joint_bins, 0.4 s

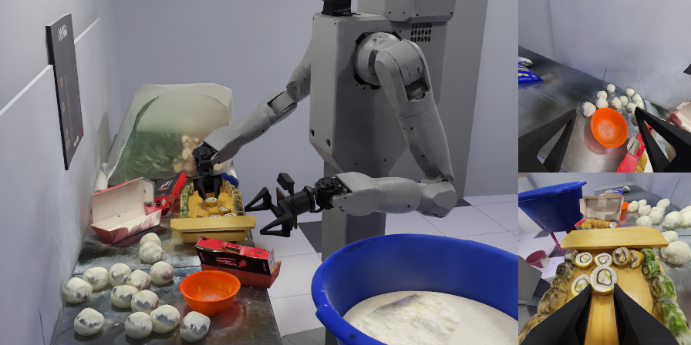R joints -4 -51 31 94 -28 -3 56, 458 -179 109, 11 89 -44, 98 -17 -11, 31. L joints -23 6 19 -125 29 27 1, 492 372 278, 98 6 -19, 11 -96 27, 89. Camera 972 1695 919, -32 -88 -34, -94 35 0

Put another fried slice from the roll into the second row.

130 128 128 128 129 129 127 83 128 128 128 128 128 128 128 253
